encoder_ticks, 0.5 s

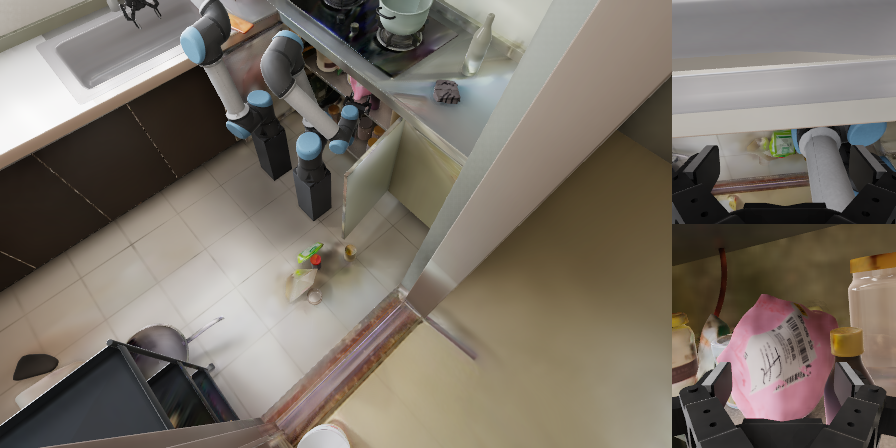R joints -59 -107 152 -42 -2 -176, 397 -114 141, 84 54 0, 53 -84 -12, 69. L joints -255 -76 39 -26 -86 17, -247 527 496, 5 -46 -89, 100 -4 8, 85. Camera -623 -1073 1486, 30 33 -89, 75 -66 0
1373,827,3780,1571,2024,47,69,-852,1181,2494,1754,1069,2245,85

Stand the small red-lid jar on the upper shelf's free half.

1306,776,3792,1633,1924,41,69,-852,1181,2494,1754,1069,2245,85
